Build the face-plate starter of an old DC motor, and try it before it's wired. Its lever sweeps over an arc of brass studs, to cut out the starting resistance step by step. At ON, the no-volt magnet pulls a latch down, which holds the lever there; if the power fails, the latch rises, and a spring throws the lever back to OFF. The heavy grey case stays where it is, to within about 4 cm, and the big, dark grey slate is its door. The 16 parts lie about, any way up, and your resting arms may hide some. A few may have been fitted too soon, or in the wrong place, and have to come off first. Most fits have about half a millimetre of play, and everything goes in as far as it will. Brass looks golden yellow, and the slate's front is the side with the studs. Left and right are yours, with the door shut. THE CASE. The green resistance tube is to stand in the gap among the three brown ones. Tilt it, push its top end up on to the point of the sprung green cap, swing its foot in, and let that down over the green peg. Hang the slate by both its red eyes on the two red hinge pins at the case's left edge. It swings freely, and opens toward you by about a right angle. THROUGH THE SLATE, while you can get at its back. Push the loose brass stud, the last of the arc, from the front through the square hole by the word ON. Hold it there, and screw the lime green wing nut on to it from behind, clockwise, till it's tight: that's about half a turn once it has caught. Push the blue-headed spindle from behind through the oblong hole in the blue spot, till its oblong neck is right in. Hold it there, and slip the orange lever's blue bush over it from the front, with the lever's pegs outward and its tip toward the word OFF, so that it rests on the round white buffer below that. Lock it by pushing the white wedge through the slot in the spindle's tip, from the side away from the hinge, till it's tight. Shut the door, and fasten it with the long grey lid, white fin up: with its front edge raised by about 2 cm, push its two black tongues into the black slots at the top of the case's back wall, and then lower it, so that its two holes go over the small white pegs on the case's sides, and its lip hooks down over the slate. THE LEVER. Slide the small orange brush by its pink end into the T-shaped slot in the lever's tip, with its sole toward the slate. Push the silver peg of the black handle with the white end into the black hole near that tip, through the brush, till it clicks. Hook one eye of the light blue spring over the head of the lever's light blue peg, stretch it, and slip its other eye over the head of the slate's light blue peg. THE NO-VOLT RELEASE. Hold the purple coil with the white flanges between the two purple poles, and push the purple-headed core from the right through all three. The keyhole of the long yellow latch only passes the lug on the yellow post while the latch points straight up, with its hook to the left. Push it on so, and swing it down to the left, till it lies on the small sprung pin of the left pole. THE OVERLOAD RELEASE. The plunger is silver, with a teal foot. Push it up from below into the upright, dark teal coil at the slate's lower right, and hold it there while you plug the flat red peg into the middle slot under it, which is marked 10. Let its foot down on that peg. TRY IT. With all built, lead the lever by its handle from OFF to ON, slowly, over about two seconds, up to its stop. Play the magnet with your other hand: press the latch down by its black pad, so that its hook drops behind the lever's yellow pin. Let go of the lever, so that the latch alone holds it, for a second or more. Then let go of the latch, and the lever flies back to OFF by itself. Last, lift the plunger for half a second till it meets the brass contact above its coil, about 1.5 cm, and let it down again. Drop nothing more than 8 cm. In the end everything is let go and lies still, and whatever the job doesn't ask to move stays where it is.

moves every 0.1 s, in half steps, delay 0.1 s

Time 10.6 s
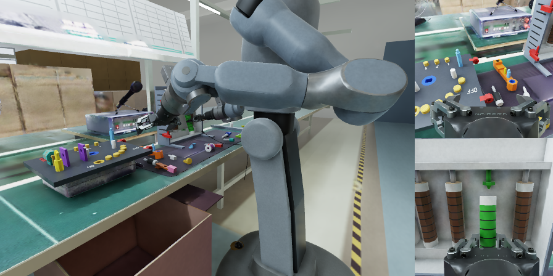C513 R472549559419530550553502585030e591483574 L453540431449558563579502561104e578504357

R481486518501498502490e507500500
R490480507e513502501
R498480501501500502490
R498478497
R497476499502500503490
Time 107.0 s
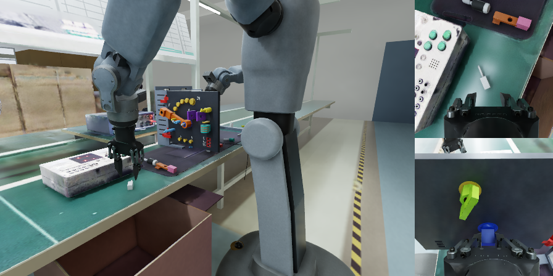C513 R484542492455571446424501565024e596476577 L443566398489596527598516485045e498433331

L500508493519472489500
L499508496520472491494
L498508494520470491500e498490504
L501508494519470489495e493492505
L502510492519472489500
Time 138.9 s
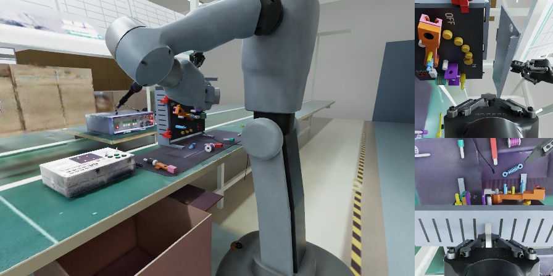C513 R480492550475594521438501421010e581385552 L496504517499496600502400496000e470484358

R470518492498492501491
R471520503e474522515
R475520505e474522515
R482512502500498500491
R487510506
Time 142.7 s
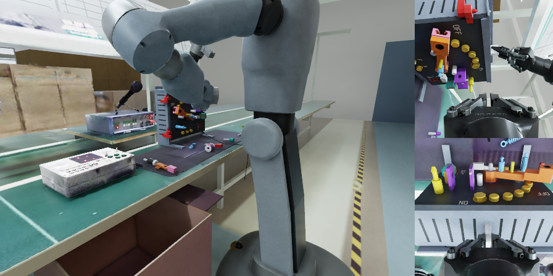C513 R466503553457585530443500418010e572394558 L493509511497504600509401504007e471477353

R498500501499500498514 L492520467488498508500
R500500500500500500514 L483530451483496514500
R500500500500500500511 L478536440480496516500
L489520466488498508500
R505488497 L489522466488498508505
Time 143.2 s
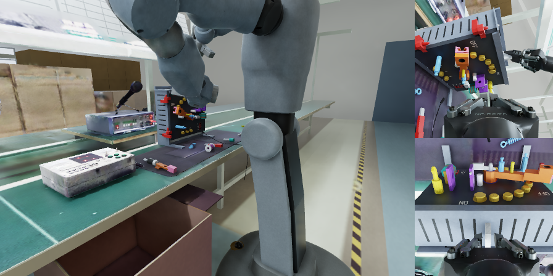C513 R466503553458586529443500418021e572394558 L488515500493517598520404518005e475464345

R510476493 L483532451484496511505
R513468491 L478540440479494515500
R509482492 L491522465488498508500
R507482493 L489520466488498508500
R512476489 L482532452483496514500
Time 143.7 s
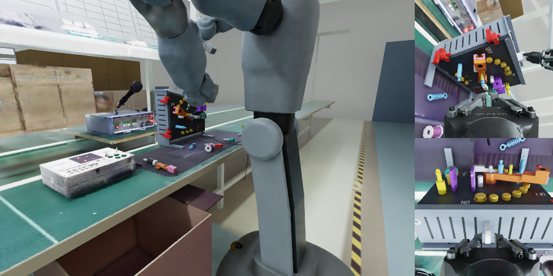C513 R469499552458586529443500418021e575392557 L484522489488529595529409531009e479454340

R512468489 L478538440479494515500
R507480493e516502506 L491522465487496506500
R503492498e507506507 L489520466488498508507
L483530451483498514507
L475540439480494516505
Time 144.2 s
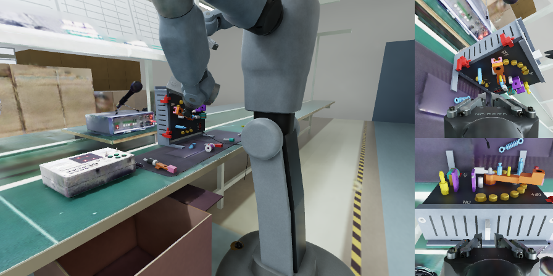C513 R470495550458586529443500418021e579391557 L480529477481540590537419544012e482445338

L488524465488496508500
L491524465488496508500
L483532451482496512500
L481538440480496514500e499466506
L485538440480494516507e494474509
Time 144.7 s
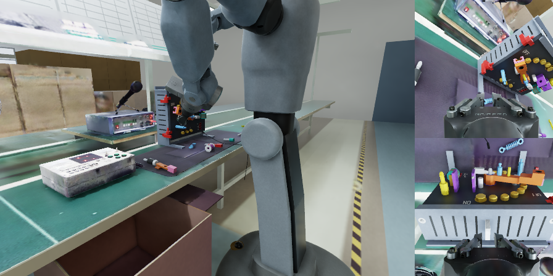C513 R471495550458586529443500418021e579391557 L475537465472550582545431557015e485439337

L495546436476494519507
L500534451483494514505
L509534453481494515505
L515540448478494520500
L517532461484494511500
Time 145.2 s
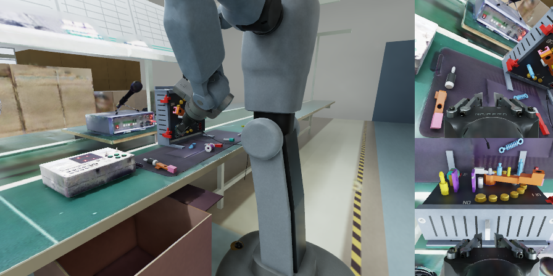C513 R471495550458586529443500418021e579391557 L473547450458558570552452571023e483438338

L520534462484494511505
L520538452480492521500
L524536461485494513500
L522538458484494511500
L518540449478492520500
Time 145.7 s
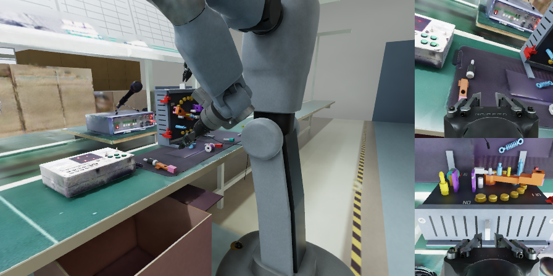C513 R471495550458586529443500418021e579391557 L477555440445560558554472580028e480450339

L520536459482494512500
L516536467485496510507
L509538464484496516507
L513540467485496513505
L498532482490496507505
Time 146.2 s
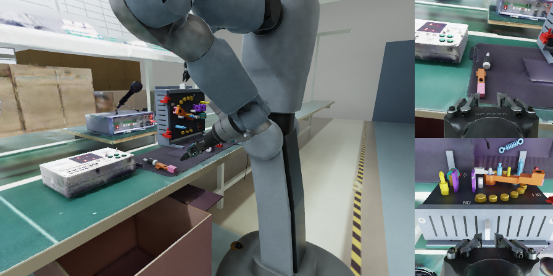C513 R471495550458586529443500418021e579391557 L480563430434559545552493585034e481465340

L489526498495498503500
L482520505
L483518504498500504500e512514496
L486512505e514512493
L494514499
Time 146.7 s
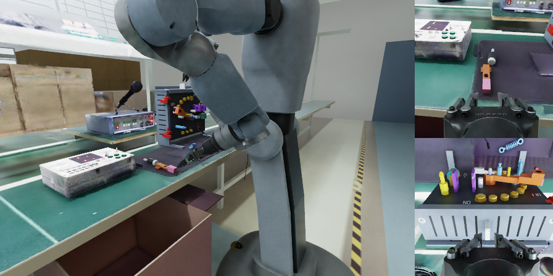C513 R471495550458586529443500418021e579391557 L477568430431559542551498586038e482472341

L494512502
L492512503498498501500
L491510504
L492508503
L494504502
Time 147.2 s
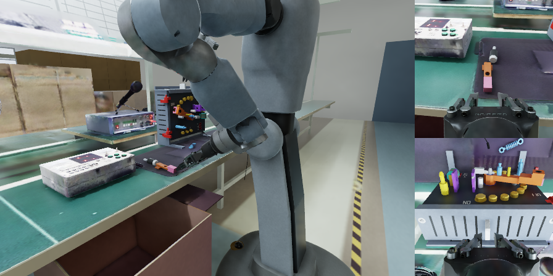C513 R471495550458586529443500418021e579391557 L476571430430559541550500586038e483474341

L497502502
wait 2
L479504515498500501500
L458508527
L456510528
L468514520
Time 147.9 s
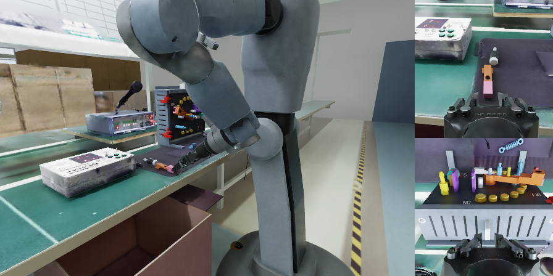C513 R471495550458586529443500418021e579391557 L470573433430559541550500586038e483474341

L484512509499502503463
L492502503499502503463
L500502500500500500474
L503500501500500500484
L502500499500500500484
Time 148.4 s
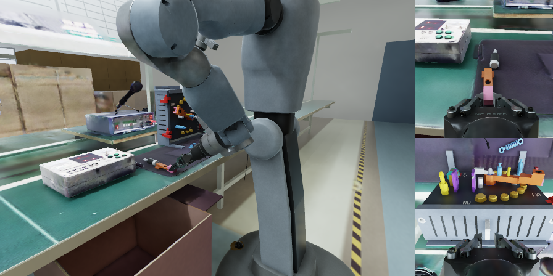C513 R471495550458586529443500418021e579391557 L467574435430558541551501586018e482475342

L502502499500500500484
L502478499
L502456499
L501444502e504460485
L502442503e504460485
L502464503
L502488503
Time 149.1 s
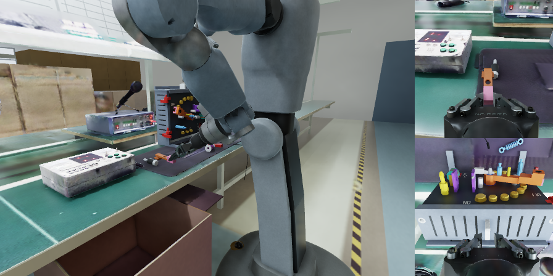C513 R471495550458586529443500418021e579391557 L467564435430558541551501586018e482469340

hold
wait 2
L494488516494510512490
L490478531489518522490
L488476535488520525490
L487476533487522526490
